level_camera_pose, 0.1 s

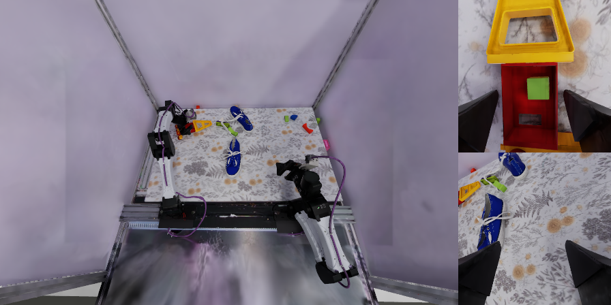R 262 766 366, -14 27 95, 90 44 0, 84. L -302 920 737, 54 79 30, 31 15 -94, 84. Camera 953, -2 87 50, 100 2 0
R566691342486527595590544500084 L424730434554579530531515406084

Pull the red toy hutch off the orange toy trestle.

L424729434554579531531516406082
